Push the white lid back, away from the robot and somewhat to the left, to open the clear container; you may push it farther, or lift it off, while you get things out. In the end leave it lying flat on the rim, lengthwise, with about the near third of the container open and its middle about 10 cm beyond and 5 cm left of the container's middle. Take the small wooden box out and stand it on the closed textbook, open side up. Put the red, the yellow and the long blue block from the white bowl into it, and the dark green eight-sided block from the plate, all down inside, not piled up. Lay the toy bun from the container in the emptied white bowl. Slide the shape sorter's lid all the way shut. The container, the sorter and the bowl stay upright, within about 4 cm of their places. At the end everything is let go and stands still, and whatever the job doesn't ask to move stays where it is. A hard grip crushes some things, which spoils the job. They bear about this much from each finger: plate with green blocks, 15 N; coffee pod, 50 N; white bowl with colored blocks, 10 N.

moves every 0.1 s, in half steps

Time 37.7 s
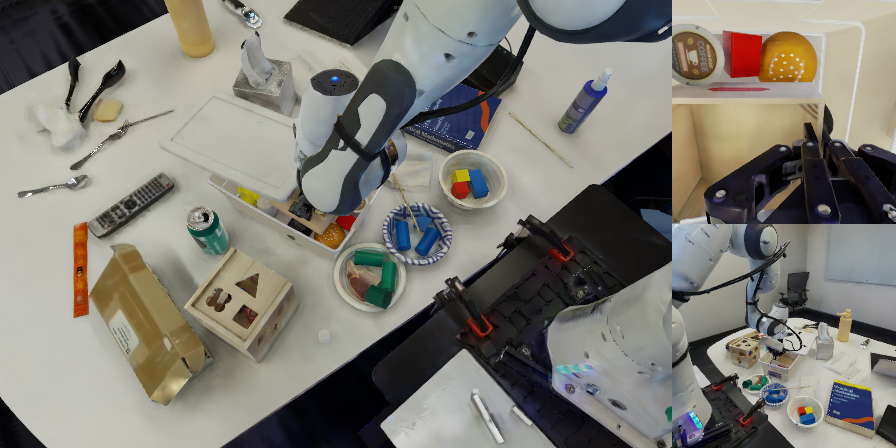C563 R485705359484598490449483416005e555550337

R504498498500500500495
R504498498500500500495
R504498496500500500495
R504498498
R504498498
R504498498
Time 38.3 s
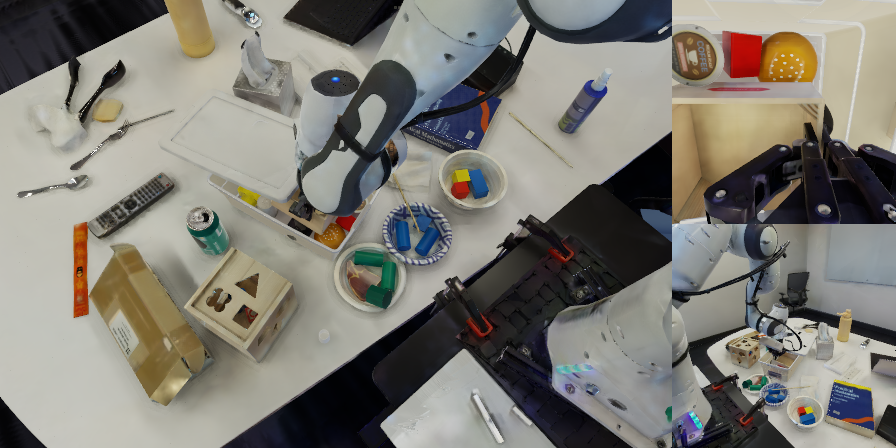C563 R485705359484598490449483416005e554550336

R504498498
R492490499503500486495
R482480501508498473495
R478476498508498467495
R472470494504498470495
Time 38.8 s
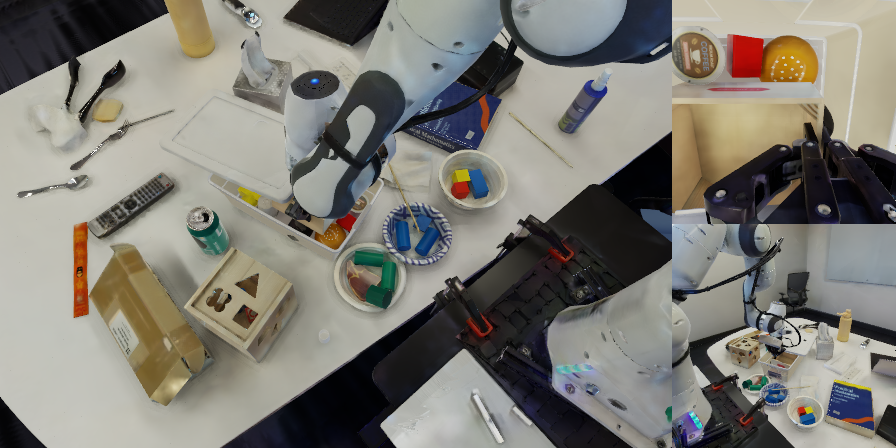C563 R484705358494600492448490415005e550549331

R476470494498500476495
R486474499495500480495
R500478502493500480495
R508482499493500482495
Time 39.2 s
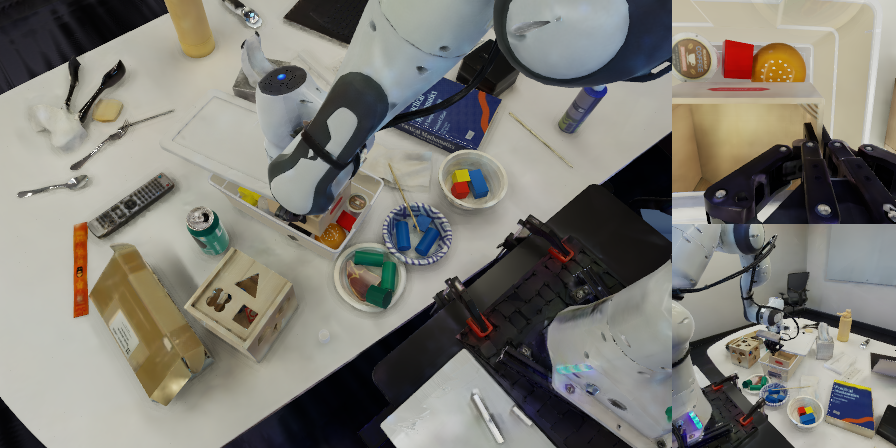C563 R483702356503599490447493415005e547548327

R514480495490500479495
R515478489488500475495
R515474489484500469495
R513470489484498465495
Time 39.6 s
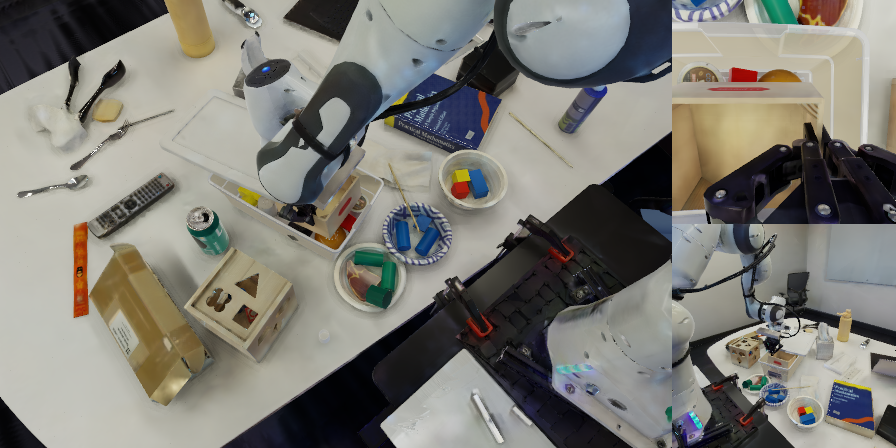C563 R487700354514598484447494416005e547548327

R513468489481498461495
R511470489481498459495
R509472489483498459495
R509474491483498461495
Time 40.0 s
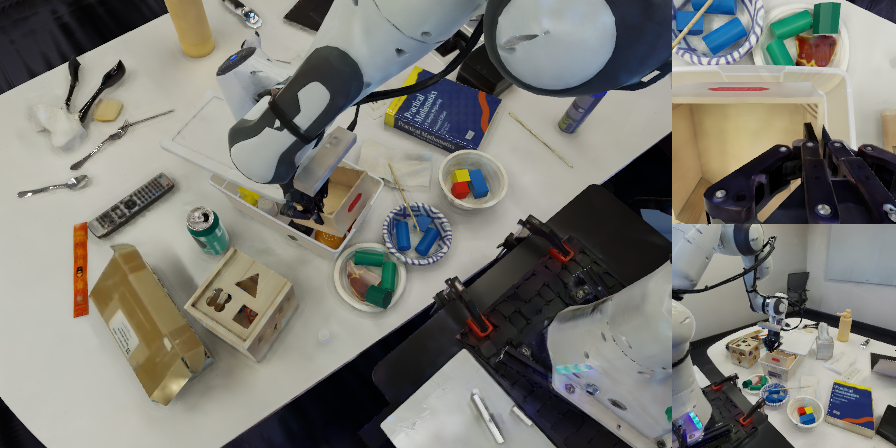C563 R492694351532591475446496416005e546549326

R509474491486496465495
R511472491488496469495
R517466489492498478495
R517460489495498486495
